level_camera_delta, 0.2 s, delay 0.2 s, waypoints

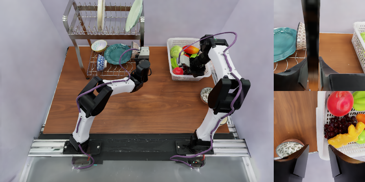R 344 694 517, -20 97 15, 2 -15 99, 45. L 35 683 613, 0 8 100, 100 -4 1, 19. Camera 857, 0 87 49, 100 0 0

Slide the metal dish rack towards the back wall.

R496529505500500500501 L500500500500500500493
